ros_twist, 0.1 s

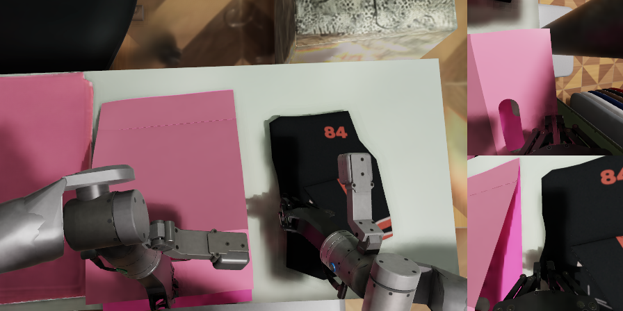R 289 -36 57, 53 42 -74, 11 -90 -43, 9. L 153 141 131, -30 -19 -94, -94 -9 32, 7. Camera 166 52 985, 21 0 -98, 1 -100 0

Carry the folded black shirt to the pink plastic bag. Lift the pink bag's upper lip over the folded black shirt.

right_twist: {linear: {x: -0.010, y: 0.007, z: 0.023}, angular: {x: 0.17, y: 0.07, z: 0.00}}
right_gripper: {position: 0.000}
left_twist: {linear: {x: 0.028, y: 0.002, z: 0.112}, angular: {x: -0.05, y: 0.22, z: -0.03}}
left_gripper: {position: 0.000}
